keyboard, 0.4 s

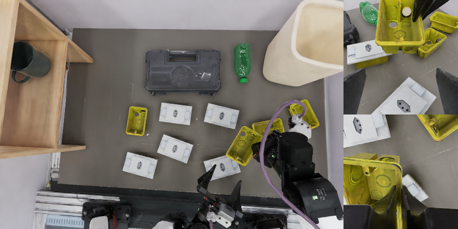R 233 675 -27, 0 88 47, 86 24 -45, 7. L 134 679 -123, 52 -4 85, 85 0 -53, 88. Camera 861, -6 99 11, 100 6 0

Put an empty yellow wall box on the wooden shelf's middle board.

R> a11 r1 s15 q1 l1 x7
